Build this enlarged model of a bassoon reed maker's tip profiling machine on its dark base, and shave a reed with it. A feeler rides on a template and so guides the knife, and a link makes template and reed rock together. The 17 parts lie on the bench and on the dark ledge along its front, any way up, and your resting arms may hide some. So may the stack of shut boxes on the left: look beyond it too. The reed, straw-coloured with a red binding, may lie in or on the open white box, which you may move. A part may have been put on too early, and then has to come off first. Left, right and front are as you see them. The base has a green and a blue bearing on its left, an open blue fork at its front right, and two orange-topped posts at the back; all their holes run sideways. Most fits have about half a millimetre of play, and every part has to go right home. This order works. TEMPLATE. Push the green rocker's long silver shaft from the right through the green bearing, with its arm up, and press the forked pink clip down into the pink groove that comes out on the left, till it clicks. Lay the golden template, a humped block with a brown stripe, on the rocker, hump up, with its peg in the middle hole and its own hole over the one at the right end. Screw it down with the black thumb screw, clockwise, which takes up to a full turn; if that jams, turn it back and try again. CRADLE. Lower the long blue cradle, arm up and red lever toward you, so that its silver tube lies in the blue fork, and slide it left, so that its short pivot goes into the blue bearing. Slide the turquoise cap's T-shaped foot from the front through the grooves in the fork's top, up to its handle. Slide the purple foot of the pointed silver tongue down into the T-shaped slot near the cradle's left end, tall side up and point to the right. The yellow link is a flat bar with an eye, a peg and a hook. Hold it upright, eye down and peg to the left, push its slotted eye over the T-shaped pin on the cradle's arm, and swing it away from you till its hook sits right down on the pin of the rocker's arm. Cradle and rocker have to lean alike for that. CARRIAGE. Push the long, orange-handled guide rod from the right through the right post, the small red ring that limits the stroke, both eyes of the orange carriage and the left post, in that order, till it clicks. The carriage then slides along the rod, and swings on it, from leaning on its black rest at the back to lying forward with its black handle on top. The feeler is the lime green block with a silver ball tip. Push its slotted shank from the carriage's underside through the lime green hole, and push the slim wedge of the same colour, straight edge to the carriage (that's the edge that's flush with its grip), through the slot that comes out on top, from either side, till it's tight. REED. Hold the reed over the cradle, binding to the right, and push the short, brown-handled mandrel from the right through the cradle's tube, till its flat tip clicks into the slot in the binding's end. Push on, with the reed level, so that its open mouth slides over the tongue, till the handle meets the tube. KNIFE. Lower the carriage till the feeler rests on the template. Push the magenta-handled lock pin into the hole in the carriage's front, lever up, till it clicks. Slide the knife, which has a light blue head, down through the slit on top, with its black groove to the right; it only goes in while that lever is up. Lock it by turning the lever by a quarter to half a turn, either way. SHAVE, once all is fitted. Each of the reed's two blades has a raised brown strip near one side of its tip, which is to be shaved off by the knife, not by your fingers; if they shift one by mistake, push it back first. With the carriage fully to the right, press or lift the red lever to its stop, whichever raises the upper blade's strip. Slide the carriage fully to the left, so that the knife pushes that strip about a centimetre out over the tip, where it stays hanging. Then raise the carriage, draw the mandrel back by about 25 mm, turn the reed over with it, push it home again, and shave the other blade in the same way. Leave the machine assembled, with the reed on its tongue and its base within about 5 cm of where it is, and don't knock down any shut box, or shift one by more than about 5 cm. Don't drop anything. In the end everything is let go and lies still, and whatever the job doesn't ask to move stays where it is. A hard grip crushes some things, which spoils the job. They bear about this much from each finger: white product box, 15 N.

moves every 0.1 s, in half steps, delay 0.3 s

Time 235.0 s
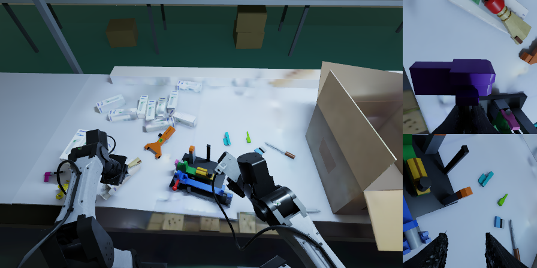C551 R527654337485565574558445560033 L426677345513595528516471594008

R492540494501498472500 L573442518511500479493
R498536492503498472500 L575446514509500478493
R498534490505498470500 L581452510505500476493
R489540485504494466500 L599452511501502472493
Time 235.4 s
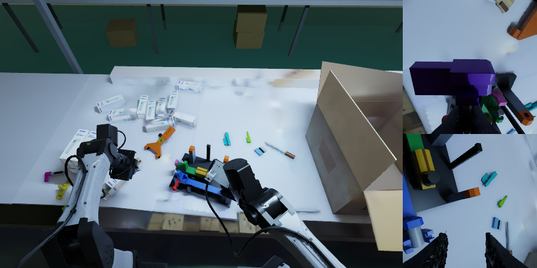C551 R522659335489566574547438563033 L437672347520593530516467593008

R496534490503498472500 L579456510501502476493
R500532490505498470500 L579466510497500476493
R501530488506498468500 L584478506491500474493
R495534482506494466500 L598480505487502473493
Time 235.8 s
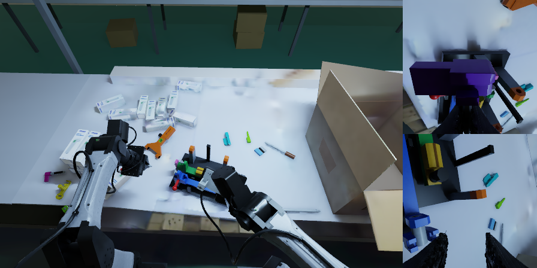C551 R518662333493566575536432563033 L448668348528591530514465593008

R501530488505498470500 L582480504491502476493
R505526488507498470500 L580482502489500477493
R503524486508496468500 L584484498485500477493
R499528480510494463500 L600488497481504475493
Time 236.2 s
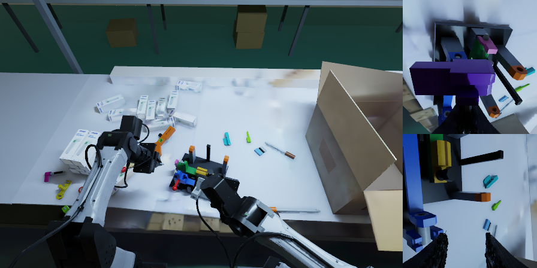C551 R515665331497564577524426563033 L460666349536590525513469594008

R505526486507496470500 L582488498483502479493
R507522488509498470500 L580490492481502479493
R507518486513496469500 L583490486479500481493
R501520480514494465500 L599490481477502479493
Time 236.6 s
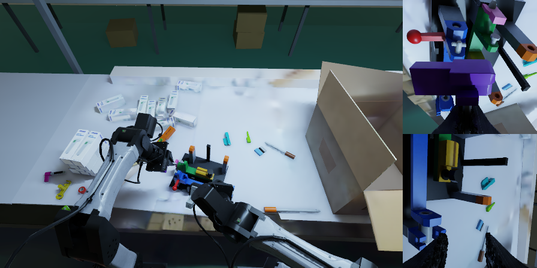C551 R512667328500561579511422561033 L472667349543589517513475596008

R505520486511496469500 L583490482479502481493
R507516488513496469500 L579492480477500483493
R505514486516496467500 L581492476475500483493
R501516480518492463500 L593494471473502485493
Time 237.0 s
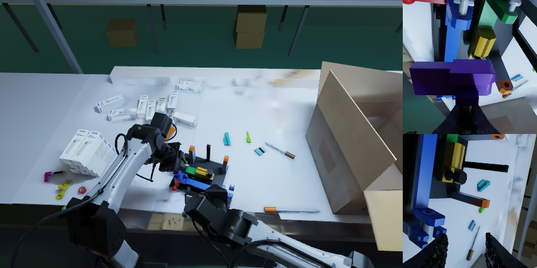C551 R509668325501557582499418557033 L484668347548587508514483598008

R497514474522488459500 L598496463471504485493
R495510472526486457500 L592496461469502485493
R493506470532484454500 L561492473477498487493
R493504470534484454500 L535486484484496491493
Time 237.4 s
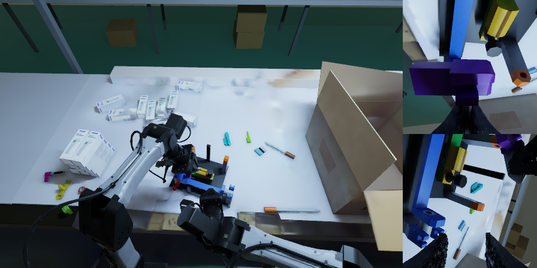C551 R506669322501552586486415551033 L495670343551586498515493599008

R493504472538486454500 L520484491490496490493
R491500472540486456500 L516484495492498492493
R490504496538488458500 L514486495494500492493
R493504516536490464500 L514486495494500492493
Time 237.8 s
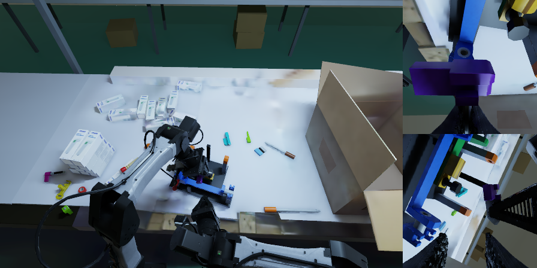C551 R501670315497541591465414537033 L503671340553584491516501599008

R499500524529496473500 L512488495494500494493
R503488528521500483500 L506494496496500496493
R508482532516504491500 L504498498
R516486531514504491500
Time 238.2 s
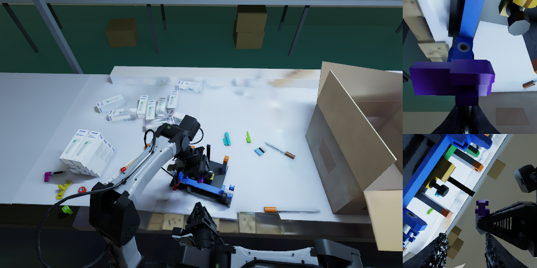C551 R496672313492527596447417519033 L504670340555583490515502599008

R517494525510504492500
R515496521508502494500
R513494521506502496500
R513498521506500496500
